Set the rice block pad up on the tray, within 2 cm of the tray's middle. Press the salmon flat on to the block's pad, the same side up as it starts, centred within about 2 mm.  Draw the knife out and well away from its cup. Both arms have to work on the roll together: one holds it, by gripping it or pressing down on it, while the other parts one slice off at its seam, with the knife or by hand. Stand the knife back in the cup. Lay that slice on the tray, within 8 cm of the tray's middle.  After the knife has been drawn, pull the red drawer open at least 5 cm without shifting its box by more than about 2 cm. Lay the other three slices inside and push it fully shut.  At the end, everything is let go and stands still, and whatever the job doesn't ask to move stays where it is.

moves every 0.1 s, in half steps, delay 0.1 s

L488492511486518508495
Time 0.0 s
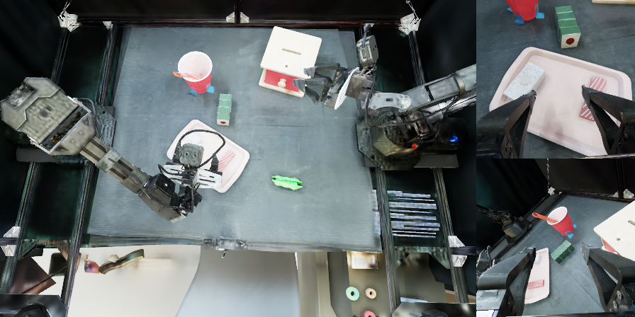C574 R534651347415521549553549569059 L474700311511557582599502485058

L478484522469536515495
L475470528459546516500
L475466533454546517500
L469478536454546517500
L469486536454544517500
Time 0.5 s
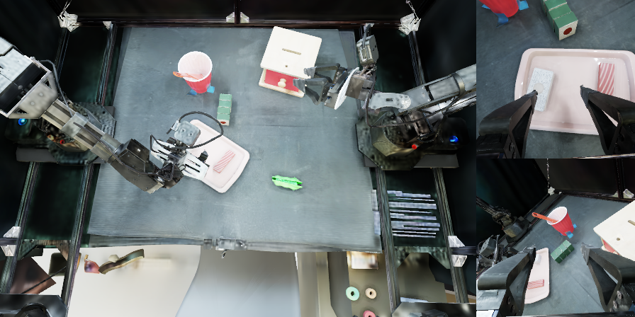C574 R534651347415521549553549569059 L467697315523576561588510454054

L471506530459538514500
L478522526465532511500
L490518515477518504500
L498506505488504500500
L503498498
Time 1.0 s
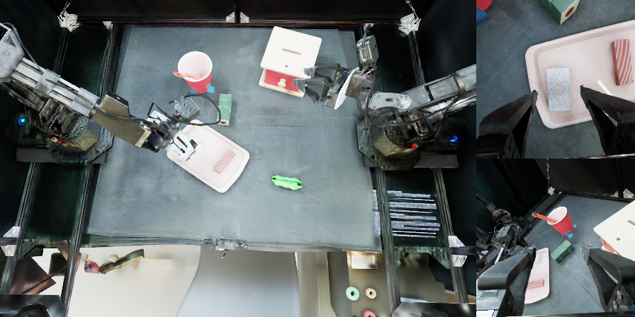C574 R534651347415521549553549569059 L461699321526591534573505431054

L505498497
L504496500
L506496499
L506496499
L503498501
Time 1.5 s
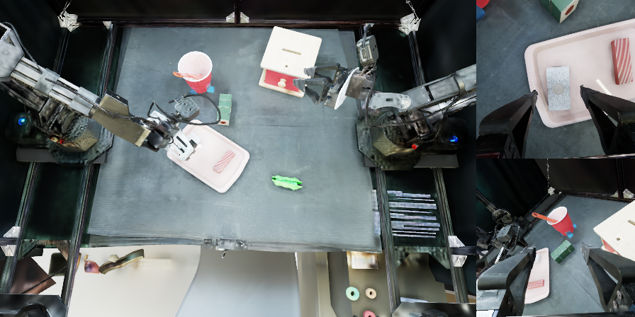C574 R534651347415521549553549569059 L461699320526591533573504431054

hold
L503498498
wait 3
L503520501
L503542501
L499550503
L493550504
L491534505
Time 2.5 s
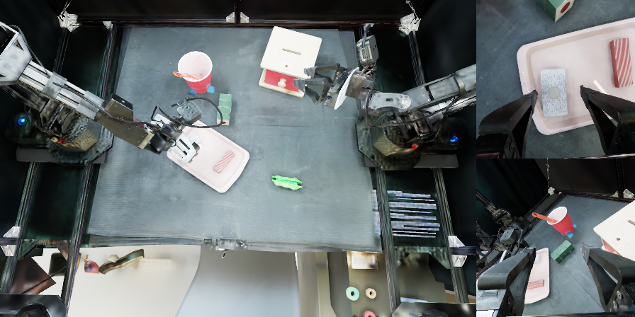C574 R534651347415521549553549569059 L463704320528591532573502431054

L491522505
L491512505
L490512506
L490512506
L490512506
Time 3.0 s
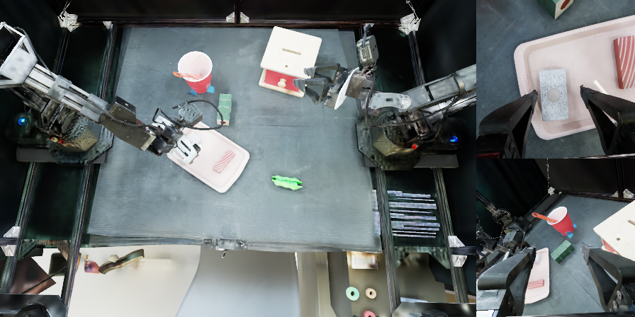C574 R534651347415521549553549569059 L462706320528591532572502431054

L493508504501500502468
L497504502501500502468
L498502501500500500482
L498502501500500500486
L500502500500500500486
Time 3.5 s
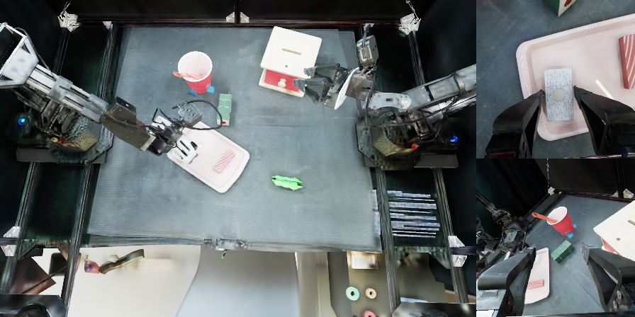C574 R534651347415521549553549569059 L462707320527591533572503431036

L500502500500500500486
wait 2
L519480485500498500490
L541456470499496498490
L565460457499490498490
L579478449499486498490
L562500456499490498490
L544512468498494497490
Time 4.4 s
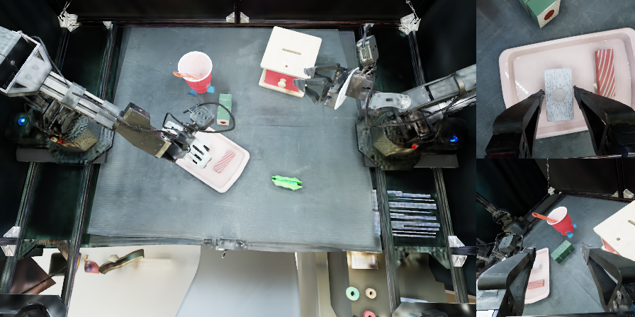C574 R534651347415521549553549569059 L471704315523591535578504437036

L522514486498496497490
L511514496499498498490
L508504498
L506500494
L507500496499500498514
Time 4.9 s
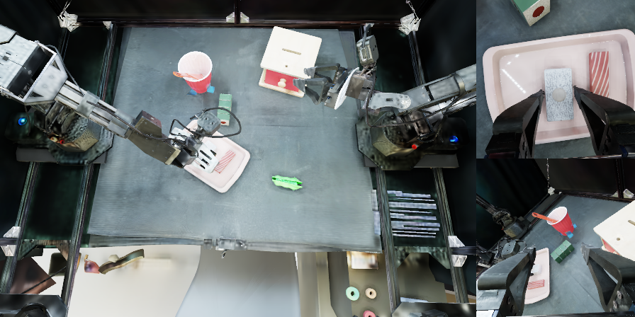C574 R534651347415521549553549569059 L474707314522591536580504440036

L504500495499502498512
L505498497499500498508
L507492496
L505492497
L503494498
L510462497500500496500
L517432493498500492500
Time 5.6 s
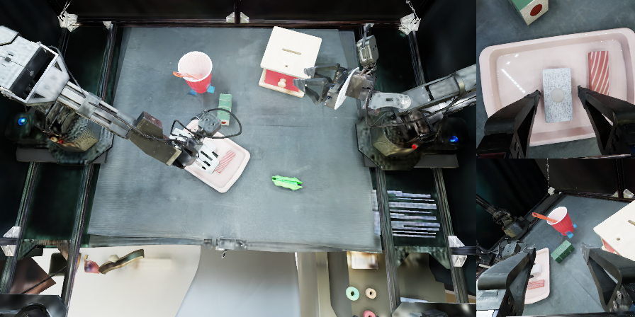C574 R534651347415521549553549569059 L474707313522591535580504440047

L544434473497502495491
L573452454499504498491
L571494463501502502495
L553530475501502506500
L527528487
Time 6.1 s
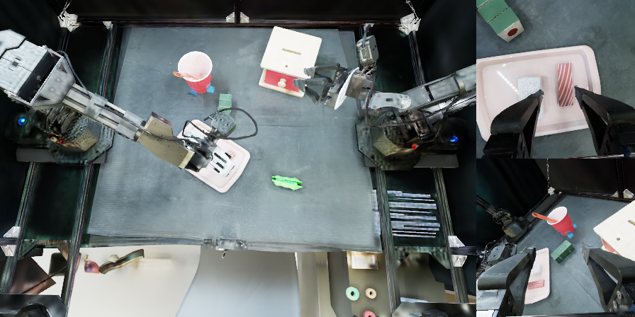C574 R534651347415521549553549569059 L486699308524591535580502440039

L515512494
L503502498
hold
hold
hold
L504520503
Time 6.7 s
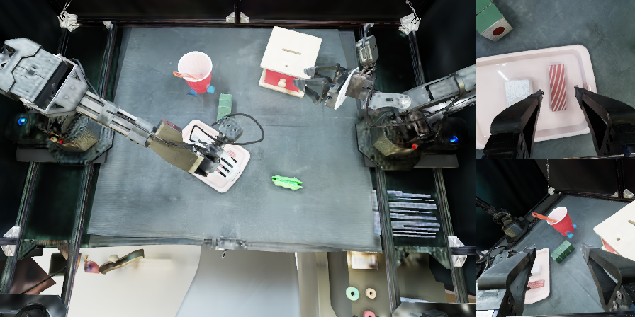C574 R534651347415521549553549569059 L488702307523591535579504439039

L505542502
L503546505
L498544505
L496526505
L493514504
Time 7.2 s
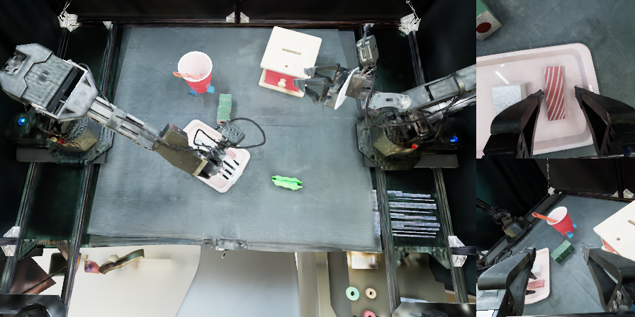C574 R534651347415521549553549569059 L490709307523591535579503439039

L493508504
L493506504
L491506505
L493506504
L495504503502498499471
L497502504502498499471
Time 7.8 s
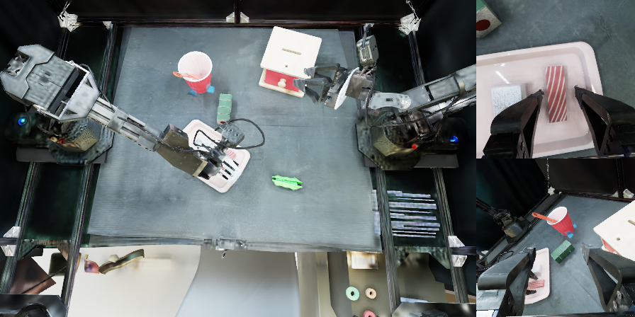C574 R534651347415521549553549569059 L489710307523591535579503439033

L498500501500500500483
L500500500500500500486
L499500498500500500486
L499502498500500500486
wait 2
L503468498499500498490
L510434494497500495490
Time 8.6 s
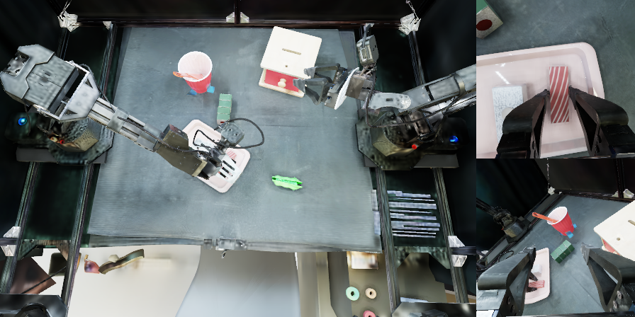C574 R534651347415521549553549569059 L489710308523591536580504440024

L508408498498500492490
L505394497498500492490
L475420505
L449444511498502497490
L434472521499500498490
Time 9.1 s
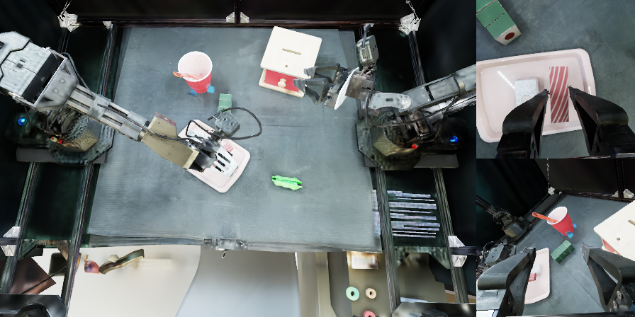C574 R534651347415521549553549569059 L484696309524591535580502440024

L437490526
L456502520
L475510512
L488514507500498500490
L495512503501498502490
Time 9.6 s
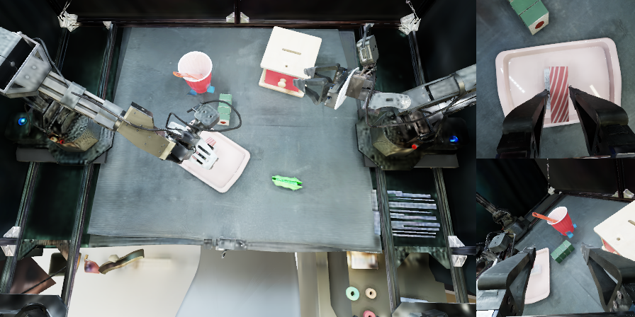C574 R534651347415521549553549569059 L474697313523591535580503440024

L501506502
L501504502
L503504501
hold
hold
hold
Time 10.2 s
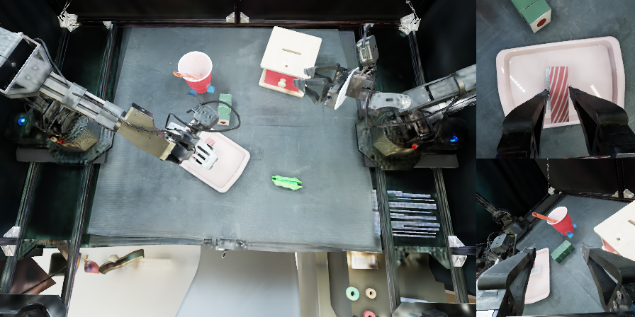C574 R534651347415521549553549569059 L474698313522591535580503440024

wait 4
L503498501
L503496501
L501510502
L498522505
L497528504
L493532504
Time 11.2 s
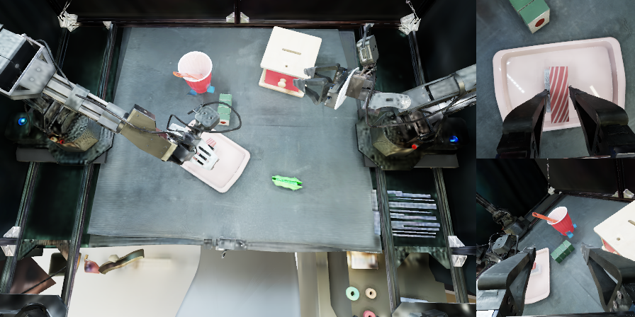C574 R534651347415521549553549569059 L475700313523591535580503441024

L493528504
L495524503
L493516504
L492514502
L490510503
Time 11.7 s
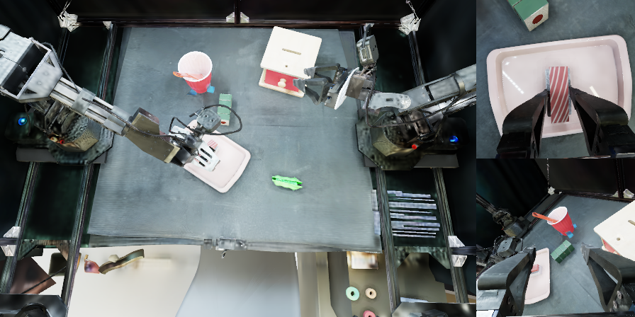C574 R534651347415521549553549569059 L475703313523591535580502441024

L490508503
L492506502
L490506503
L494504501
L494504501
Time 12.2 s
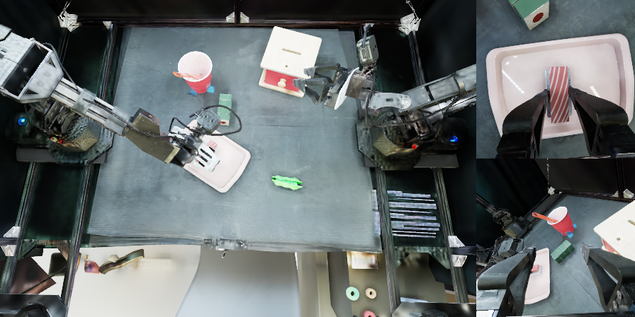C574 R534651347415521549553549569059 L475704314523591535580503440024

L494504501
L497502502
hold
L497502502
L496504500
L496504500
L496502500
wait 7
L498500501500500500517
L497502499500500500517
L500500500500500500512
L508496498
L507496496
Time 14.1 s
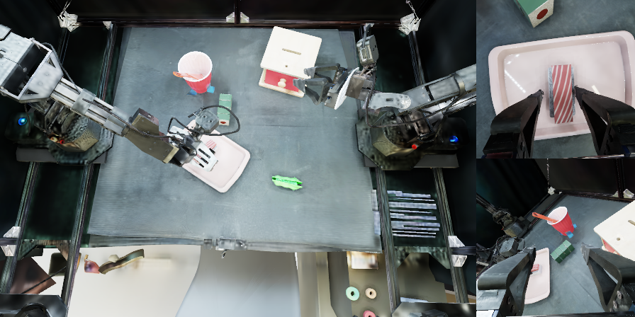C574 R534651347415521549553549569059 L473705314522591536580504441039

L505496497
L504498500
L511458496498500497500
L518416495498500492500
L508382514496500493500
L495366532494500497500
L482374554493498504500
L475386565493496508500
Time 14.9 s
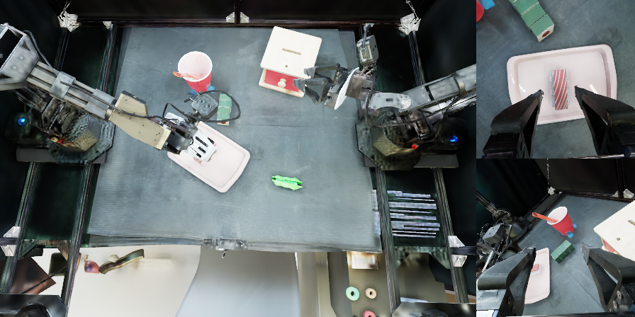C574 R534651347415521549553549569059 L473687317523591534580502440039

L475386565492496507500
L478378563493498504500
L482372563492498502505
L481368564492498502505
L474420584489496504500
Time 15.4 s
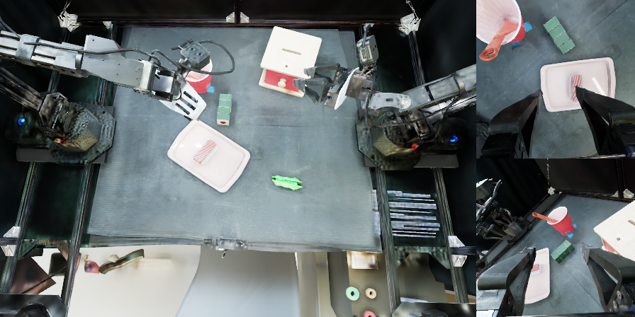C574 R534651347415521549553549569059 L468662331516594529580505440042

L468466603487496505500
L466510615485496506500
L464532616487496505500
L472550585489498504500
L481556556493498504500
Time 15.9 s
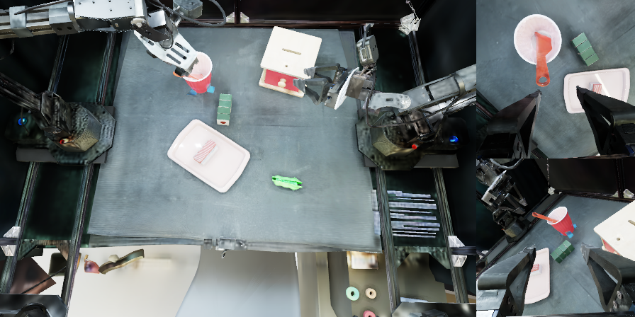C574 R534651347415521549553549569059 L461659354510597521581504442044

L492540523
L497520506
L499510498
L501506497
L501506497
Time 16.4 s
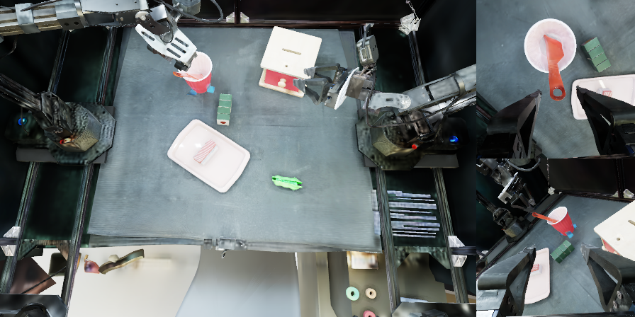C574 R534651347415521549553549569059 L460664359509598519582503443044

L501506497
L502504499
hold
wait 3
L497524499500498500500
L492550498500494500500
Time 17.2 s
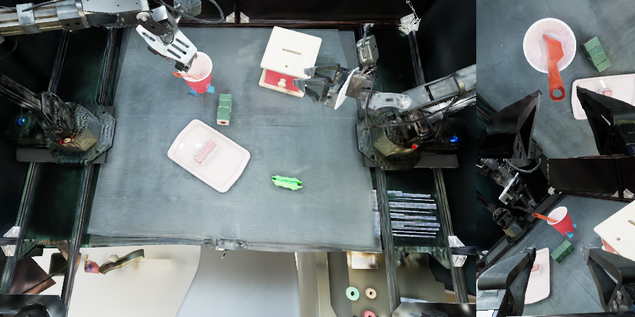C574 R534651347415521549553549569059 L460665359509598519581504442044

L495556498500494500500
L497548499
R498514505518496474500 L500534500
R494528510534492446500 L500526500
R492534514541492434500 L500516500500498500465
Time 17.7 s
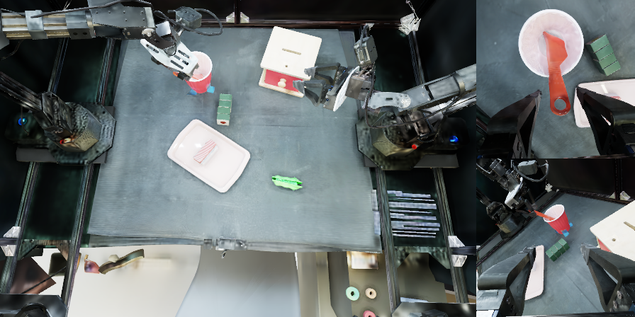C574 R535653347417526549556537574059 L459675359509598519583504444044

R491532517541494434500 L500506500500498500465
R490532515541492434500 L500502500500498500479
R491532517540494432500 L498500501500498500486
R492532518540494432500 L503460494501500497486
R491530517541494434500 L505420493501502493486
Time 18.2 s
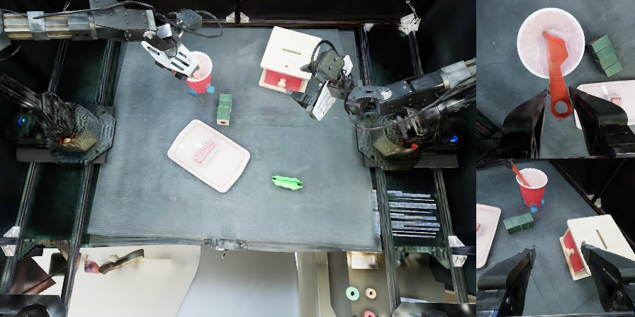C574 R534661351434549557552475582059 L459676359508598519583504444023

R493530516542494433500 L505376488502502492490
R491528512542492433500 L501352486502502492490
R490528510532480434488 L494348481
R490528510519472432488 L491346475
R490530510504464434492 L477400439500500500490
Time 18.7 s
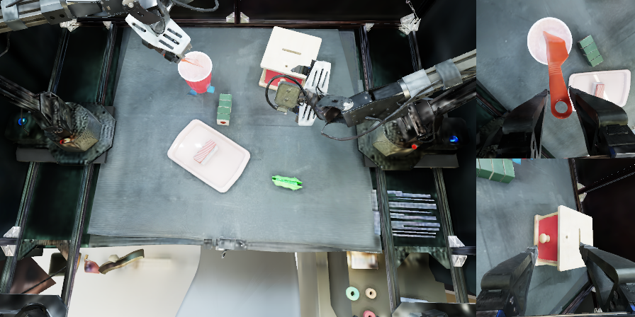C574 R533668355458560569513429569052 L458651357510598519583502444023

R490528515494460437500 L468448406499500503490
R490530515488458438500 L461478377
R489528513485458437500 L457488366
R490528510485460437500 L456492364
R490528510487460436500 L454494365
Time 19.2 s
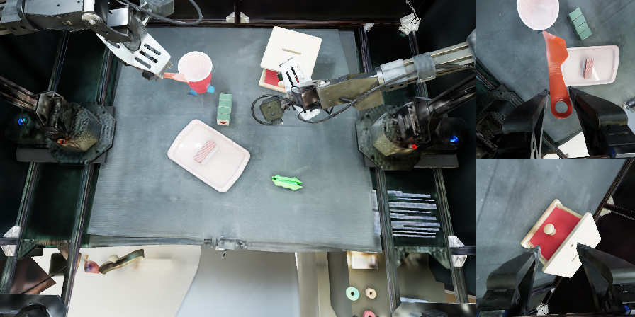C574 R530678358479582554443445562047 L450642331509598518583503445023

R490526510488460438500 L454494370
R490526510490458437500 L455494371
R491524512489458435500 L461496394
R493524513489458435500 L469496412
R493510508492476461500 L484498452
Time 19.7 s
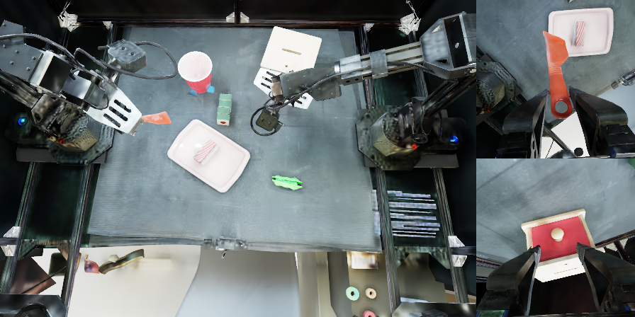C574 R529686359506589545408487538047 L441641306509598518583503444023

R495500503495494487500 L494496481
R496492500 L501496497
R497488502 L503494501
R498488501 L503494501
R497488502 L502496499
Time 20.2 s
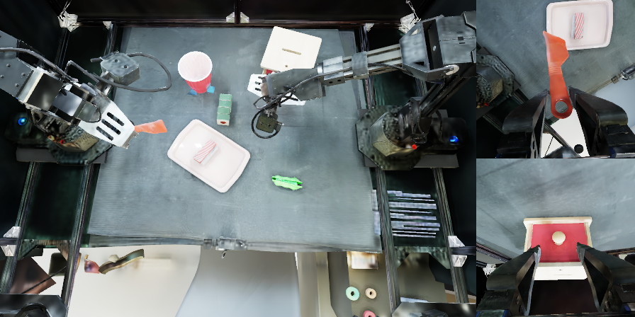C574 R528688360515589544405500532047 L440641302509598519582504443023

R497490502
R498492501
R498492501
R498494501
R497496499
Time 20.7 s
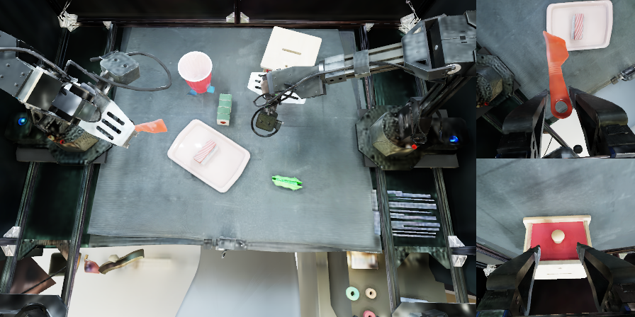C574 R528687360514589543405499532047 L440641302509598519583504444023

hold
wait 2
R506522522500498500500 L506500536
R514544545 L512498571499496498490
R521560550501498497500 L524500613
R525568544 L532502631
